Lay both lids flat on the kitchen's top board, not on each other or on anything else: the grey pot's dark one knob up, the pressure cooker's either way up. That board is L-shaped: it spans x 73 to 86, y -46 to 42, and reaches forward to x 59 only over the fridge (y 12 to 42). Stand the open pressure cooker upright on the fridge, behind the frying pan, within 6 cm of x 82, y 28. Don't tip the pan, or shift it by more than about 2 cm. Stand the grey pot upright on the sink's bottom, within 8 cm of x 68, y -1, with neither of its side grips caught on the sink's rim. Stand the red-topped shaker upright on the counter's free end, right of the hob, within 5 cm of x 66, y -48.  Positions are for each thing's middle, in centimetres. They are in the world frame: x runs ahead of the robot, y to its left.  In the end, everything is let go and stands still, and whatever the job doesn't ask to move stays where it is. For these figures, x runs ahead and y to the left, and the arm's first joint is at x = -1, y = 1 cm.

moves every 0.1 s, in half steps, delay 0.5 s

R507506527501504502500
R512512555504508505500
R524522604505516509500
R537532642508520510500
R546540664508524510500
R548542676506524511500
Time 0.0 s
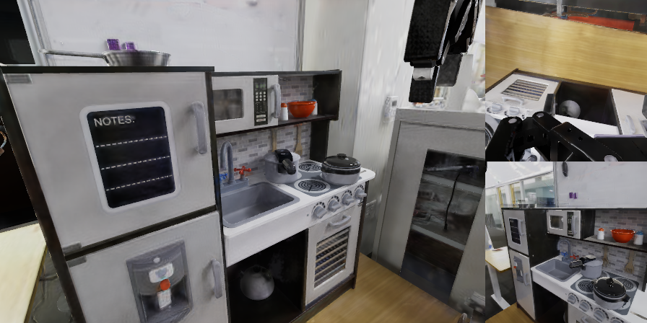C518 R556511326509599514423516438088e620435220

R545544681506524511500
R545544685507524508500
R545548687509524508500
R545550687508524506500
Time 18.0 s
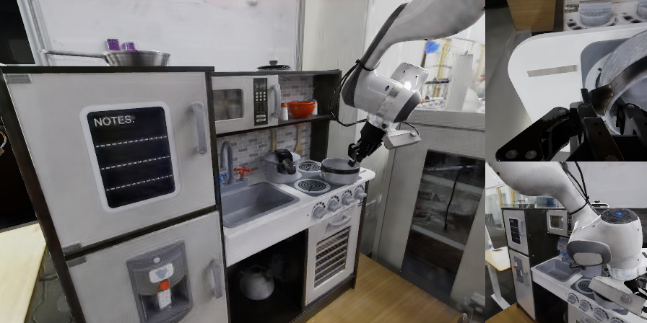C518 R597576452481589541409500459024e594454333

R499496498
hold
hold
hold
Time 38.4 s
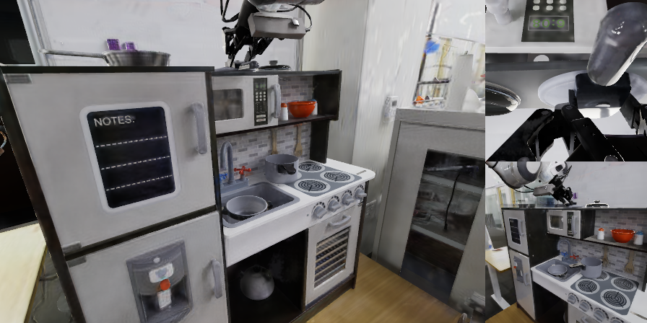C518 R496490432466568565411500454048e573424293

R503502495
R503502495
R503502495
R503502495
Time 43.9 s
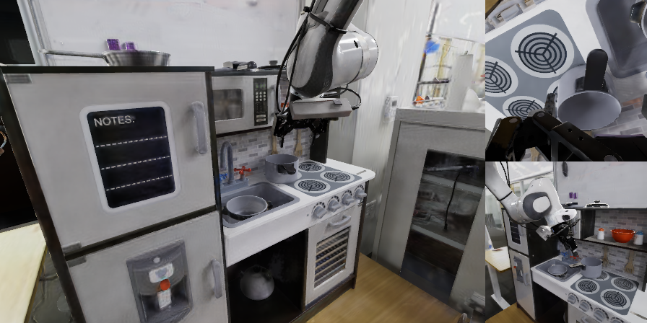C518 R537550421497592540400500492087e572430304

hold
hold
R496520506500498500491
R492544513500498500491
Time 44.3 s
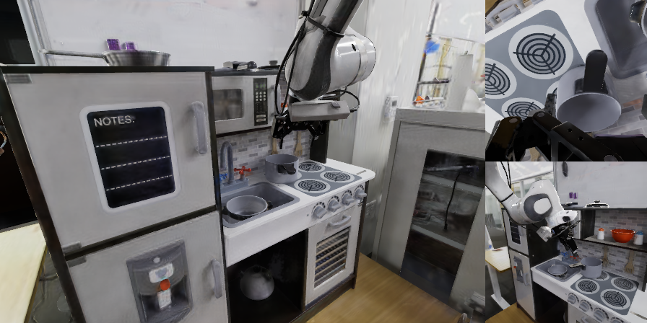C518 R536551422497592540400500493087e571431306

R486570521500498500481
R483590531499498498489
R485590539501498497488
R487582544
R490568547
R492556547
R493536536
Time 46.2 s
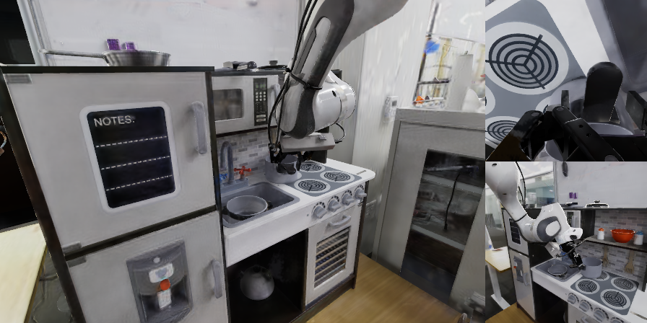C518 R533571431497591541400500493056e564445319

R501500497499500498471
R501500497499500498471
hold
hold
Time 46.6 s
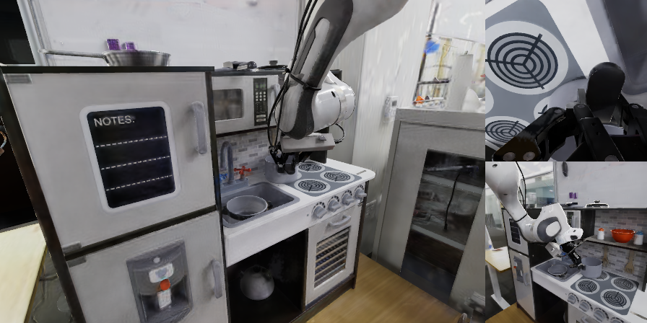C518 R533571431496591541400500492030e564445320

hold
hold
hold
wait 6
R510476486
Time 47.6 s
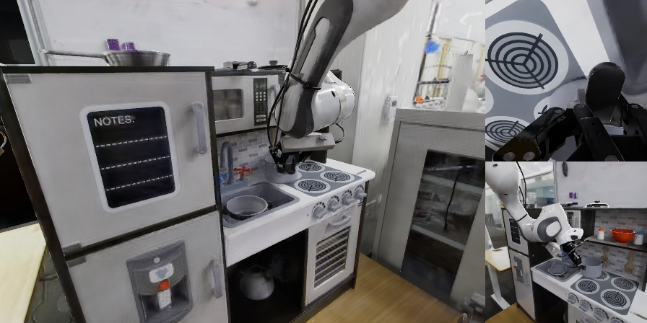C518 R533571431497591540400500491030e565445320

R516454473
R539430432500498500490
R555408398501494502490
R569394365501490502490
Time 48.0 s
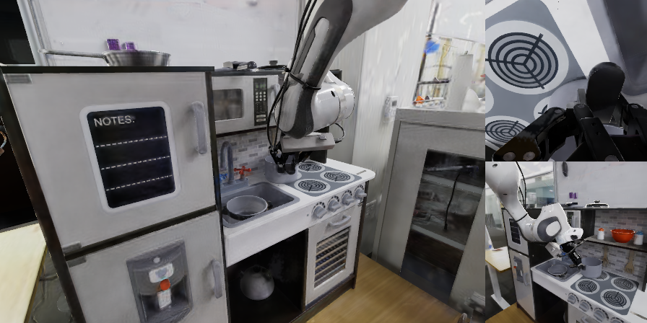C518 R533571431497591540400501491030e564444319

R577388346503486503490
R573376339503484503490
R567368339504482505490
R548350351506480504490
R535336364506478504490
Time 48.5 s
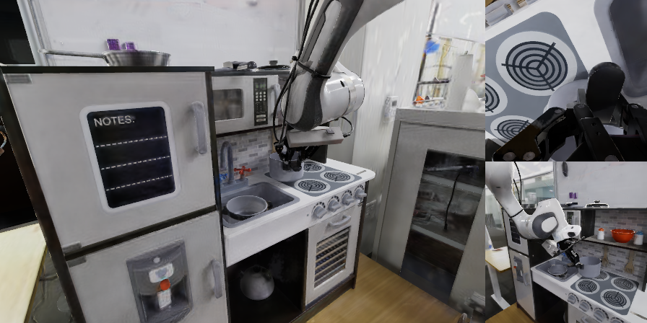C518 R538566425498592539400501491030e568438314

R515320387505478503490
R499312408505476503490
R480306427505474503490
R466308442508474504490
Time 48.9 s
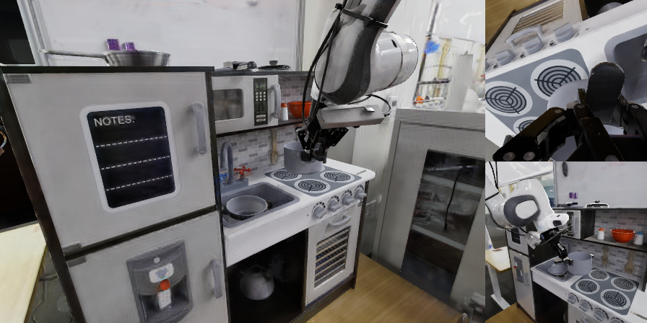C518 R548551405496592538401501485030e579424295

R456310451506474504490
R453310461506476504490
R447310467504476505490
R442312473504476505490
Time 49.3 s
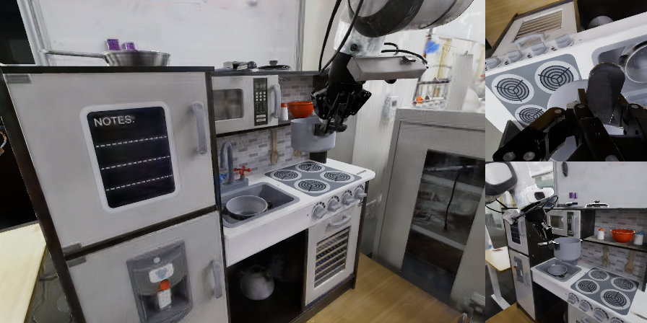C518 R550528391492593537403501476030e593417271

R425320478503472503490
R410328483503470503490
R381348491503468503490
R360366498503466503490
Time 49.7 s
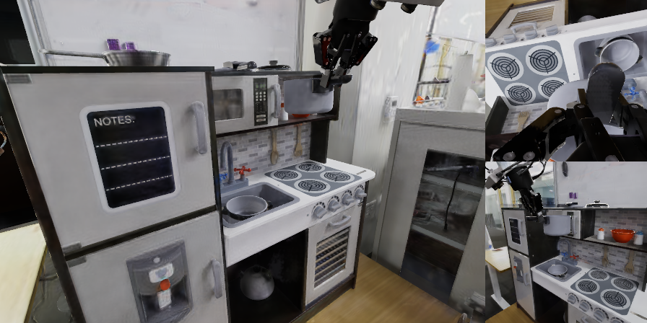C518 R545502383487592536406501465030e604418255

R337400512503466501490
R322428523503466501490
R311456533501466502490
R305474540501466502490
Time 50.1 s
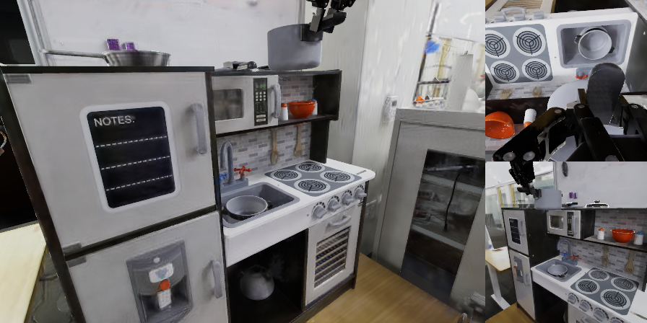C518 R536477377482592534412500453030e607419251

R304484544501468502490
R302486545501468502490
R301486543501468502490
R301484543501468502490
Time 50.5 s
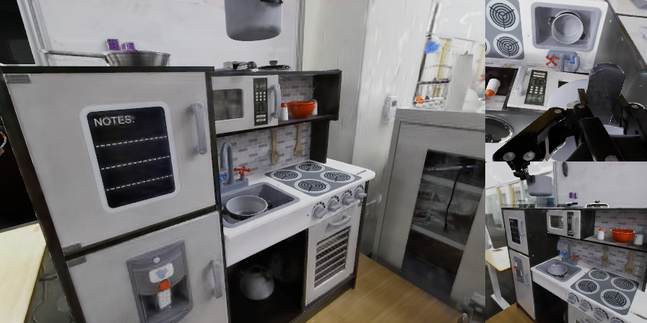C518 R515463375476592532421500439030e601417258

R299484542501468504490
R299484542501468504490
R303492542502468506490
R308500543502468506490
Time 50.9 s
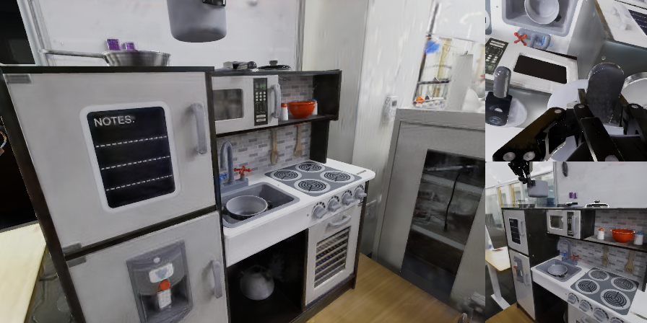C518 R488463377472592527431500427030e587417271

R345524541502476506490
R378542538500482506490
R419552535500488506490
R448550528501492508490
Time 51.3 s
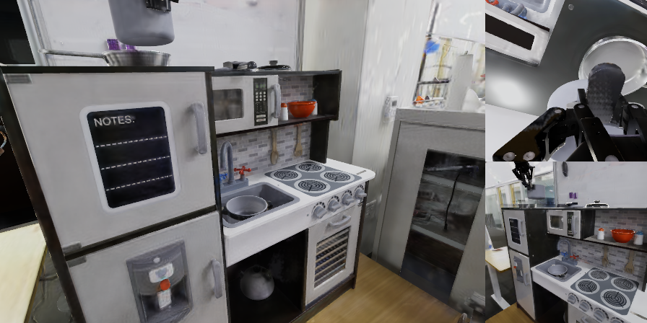C518 R462464379469592522443501418030e570422284

R466540524501496510490
R475534519502496512490
R481518513501498510490
R486510509501498510490
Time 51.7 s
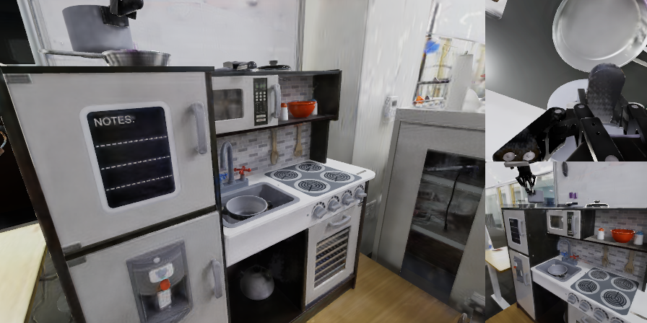C518 R442471382468593519453501412030e555432294

R488504508501498508490
R490502508501498508490
R490502508501498508490
R490502508501498508490
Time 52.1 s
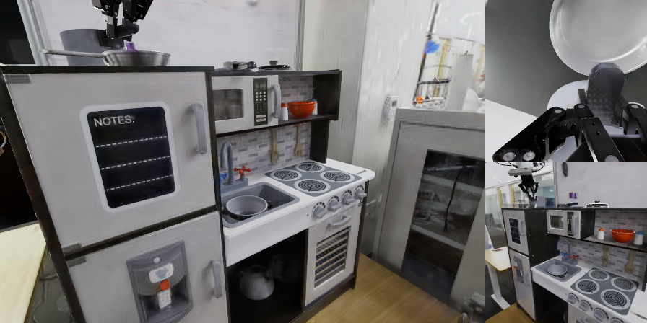C518 R438479384468593518454501411030e551435297

R492502507500498506490
R497500505
hold
hold
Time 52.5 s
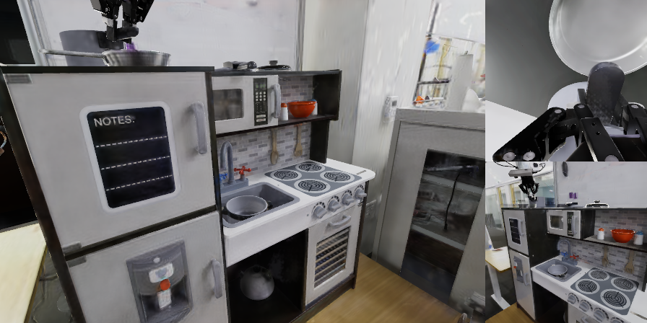C518 R437479385467593518454501411030e551435297

R500500500501500502522
R500500500500500500522
R502500499500500500522
R502496499500500500515
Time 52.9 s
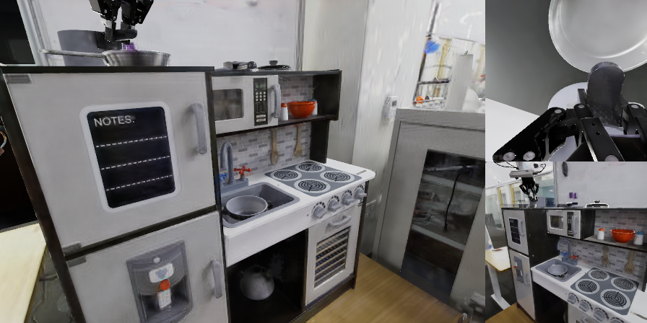C518 R436480385465592518455500411030e551435297

R502494499500500500506
R502494499
R502494499
R501494497
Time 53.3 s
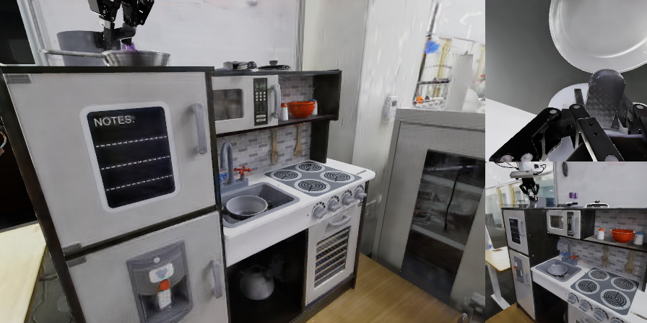C518 R436480386464592518455500411041e551435298

R499496498
hold
hold
hold
R516476492
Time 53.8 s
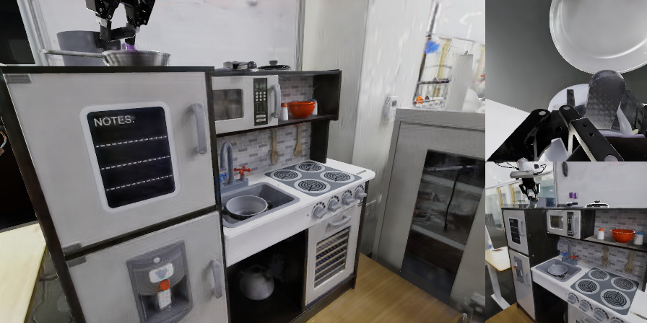C518 R436480386464592518455500411052e551435298

R530454484
R570438489501504502500
R606432494501506504500
R645456511502512506508
R668480524505516509508
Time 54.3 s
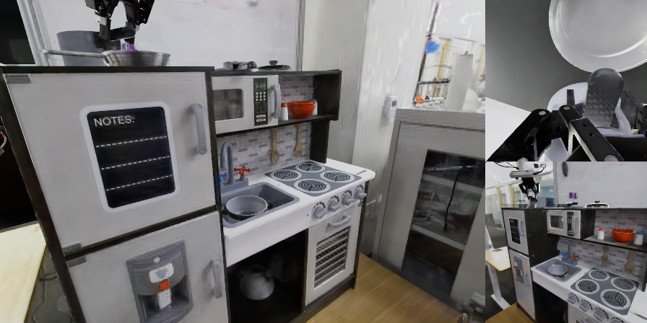C518 R436479385464591518455500411052e552435297

R678500534508518510512
R682514534508520512506
R680516533508520512510
R677514532508520512505
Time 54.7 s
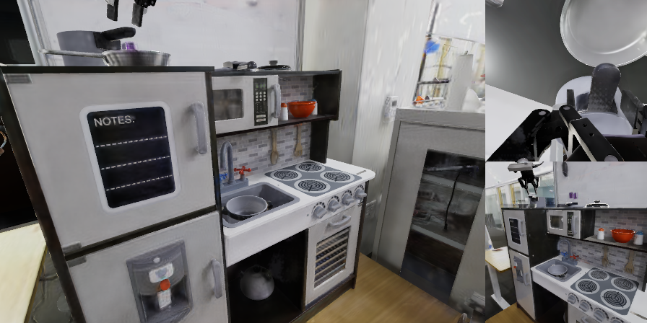C518 R444470386462590520453500412053e558430294

R675512531509520514509
R671512534509518514505
R666518542511518515509
R659524548513516515500
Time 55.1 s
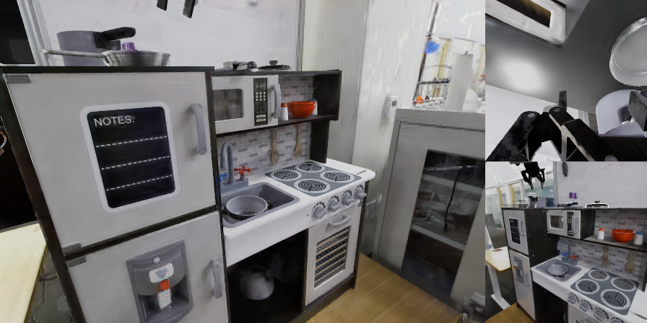C518 R468467394460588527445500416066e572422286

R650538560513514515507
R642548567513512515500
R630564579516510516505
R618574589518510515500
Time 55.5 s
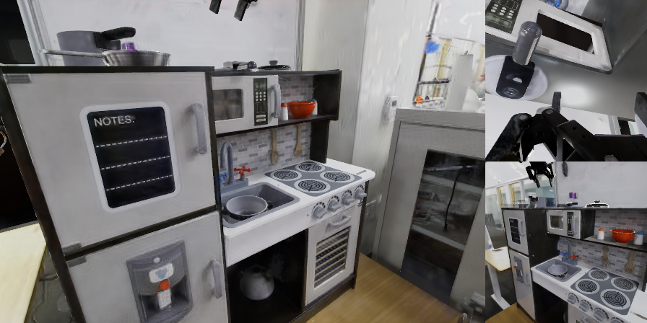C518 R494468401458584534437500422077e584418278

R602586599518506515500
R589596610519504513500
R573606619518502511500
R564614628518502509500
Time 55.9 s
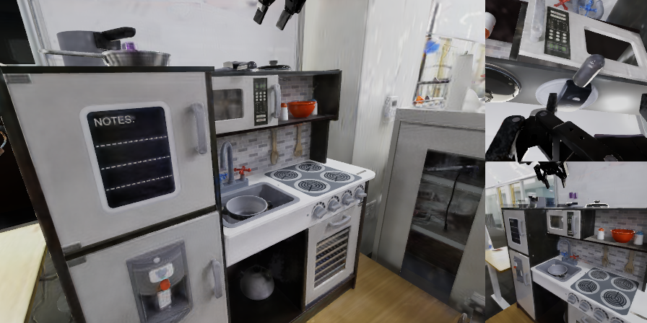C518 R517474411454578543431499427084e590417274

R553614634520500508500
R549612640520498508500
R537594625516496505500
R528574609514496504500
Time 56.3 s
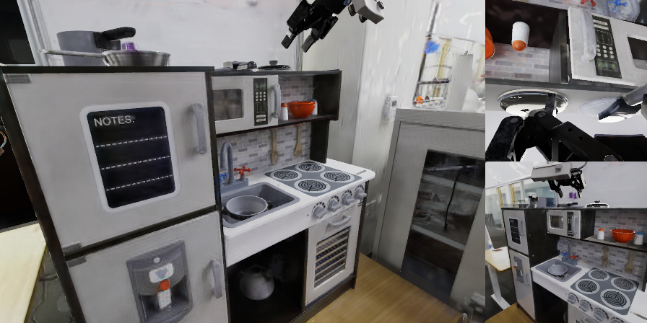C518 R534486423447569550429497429086e589418280

R509540579509496503500
R495514554507496502500
R489498535504496501500
R487492523
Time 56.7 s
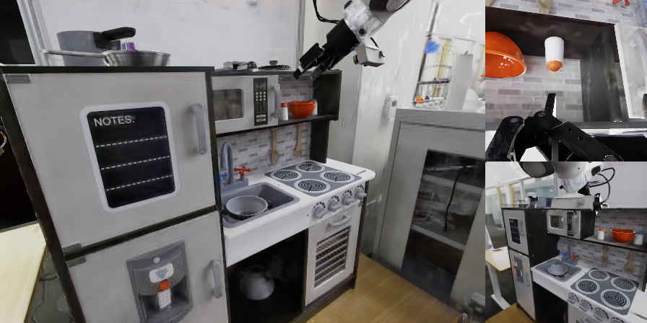C518 R544504438444561555428497430086e583422294

R489492518
R493496517
R494500515
R497504511
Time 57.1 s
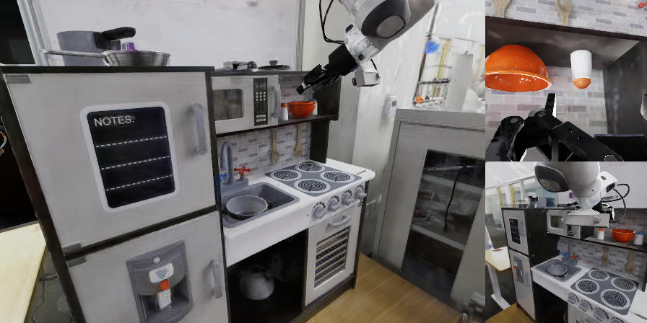C518 R548512447443559557429499430086e580428304

R498504507
hold
hold
hold
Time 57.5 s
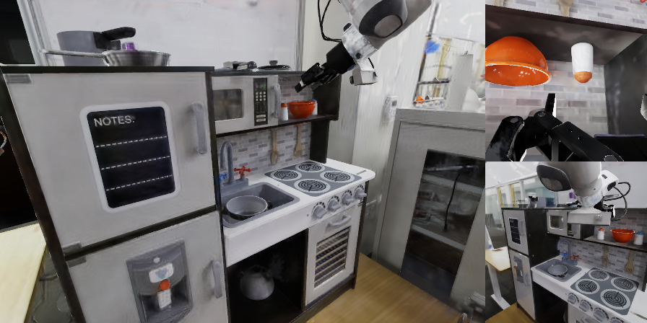C518 R547510449442558557429499429086e579428305

R501498497
R501498496
R501498496
R501498496
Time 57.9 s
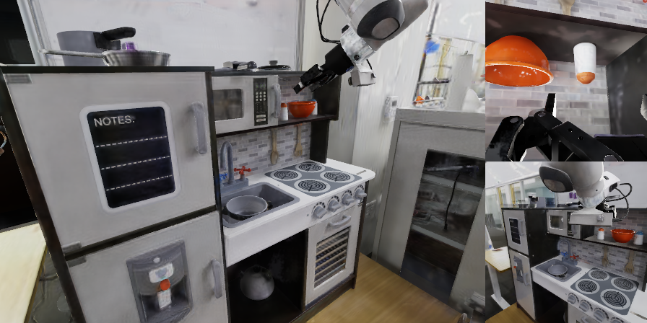C518 R546511450442558557430500429086e579429306

R501498496
R501498496
R501498496
R501498496
R501498496
R501498496
R501498496
R501498496
R501500496
R501500496
R501502496
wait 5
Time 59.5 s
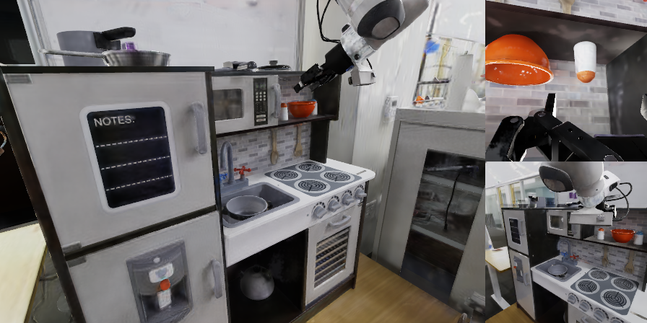C518 R546511450442558557430500429086e579429306

R485512513500502500486
R475526525500504500486
R461542542502508499470
R456556559501510497480
R458560569501510496474
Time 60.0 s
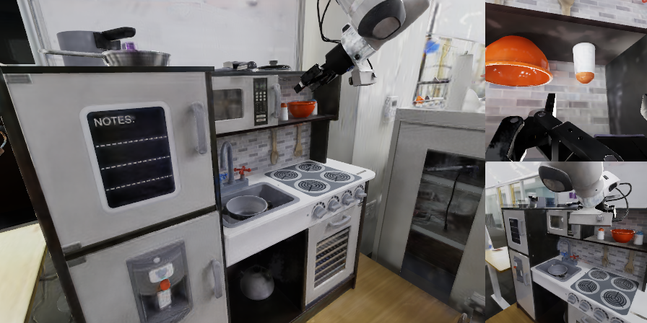C518 R546511449442558557430500429086e579429306

R459560573501510496482
R465552571503508495491
R468546568503508495500
R471540564503506495500
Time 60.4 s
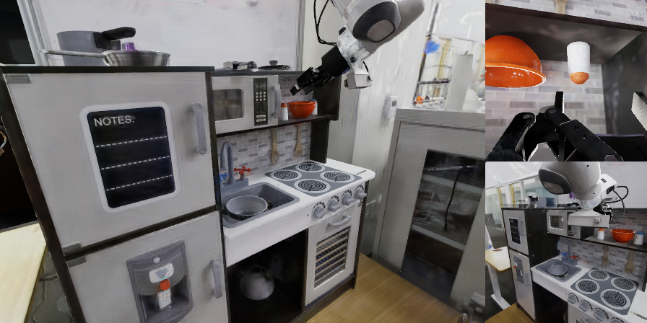C518 R543513450441557557429498429068e578430307

R473536559501506497500
R481528551501506497500
R488520540501508497500
R494514534501508497500
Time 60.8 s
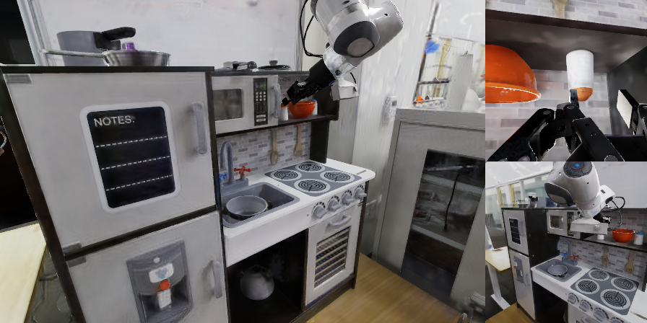C518 R537520455442557558428498431045e574435313

R496510527499508498500
R496508525499506498500
R497508522499506498500
R496510520
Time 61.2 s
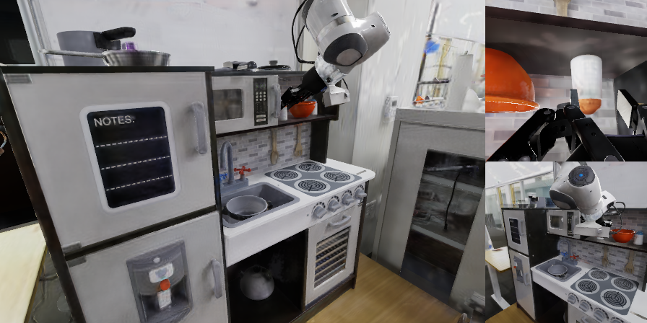C518 R533524460443557559428499430045e571439317

R496510514
R496508508499502498460
R499502503499500498460
R502498499500500500460
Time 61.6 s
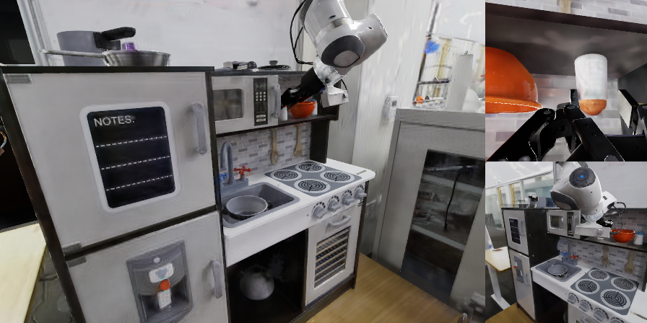C518 R533524462443557560427499431045e571441319

R505496496500500500468
R505496496500500500469
R503498495500500500469
R501498496500498500469
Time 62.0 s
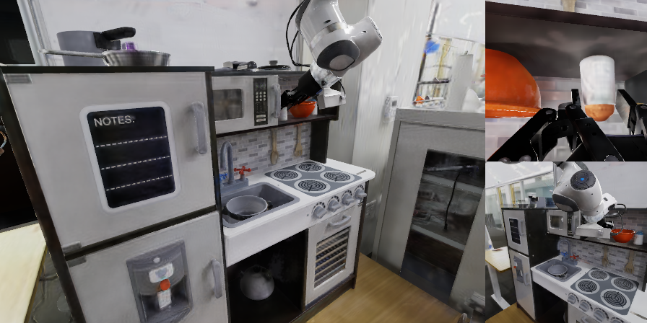C518 R532526464445557560426500433037e569443320

R500498494
R500498494
R500498494
R498498494
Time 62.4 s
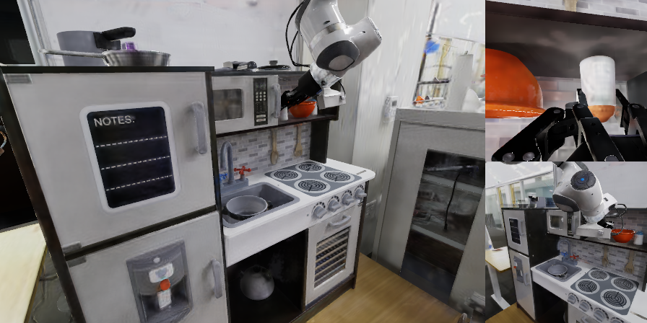C518 R533526464445557561426500433031e569443320

R498498494
R498498494
R500498494
R500498494
R501498496
R501500496
R501500496
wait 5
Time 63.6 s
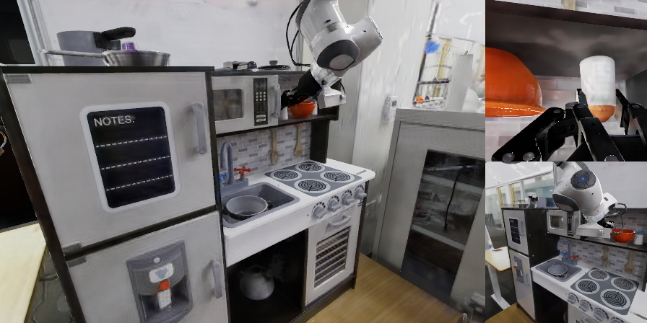C518 R532525464445557560426500433031e569443320

R511494488
R522486472
R547480446
R568474425
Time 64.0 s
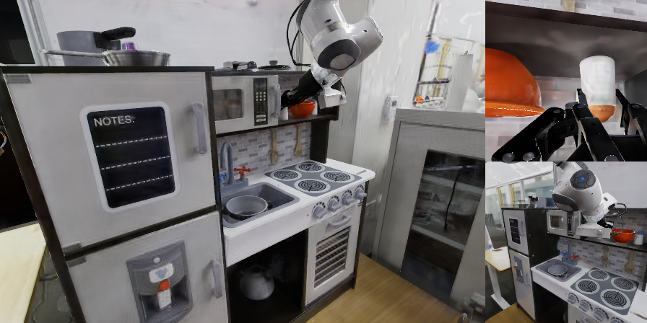C518 R533525464445557560426500432031e570442320

R590474409
R602474401501502504490
R619500433501508504490
R633524469502514506490
R637554513502518506490
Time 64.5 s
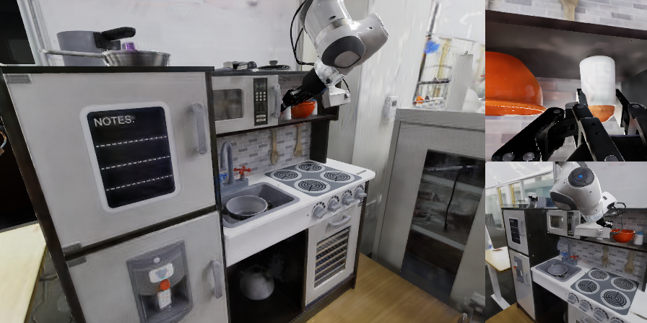C518 R536524460445558560426501432031e571439317

R637576545501522504490
R633592570501522504490
R627606584501522502490
R619616599503522501490
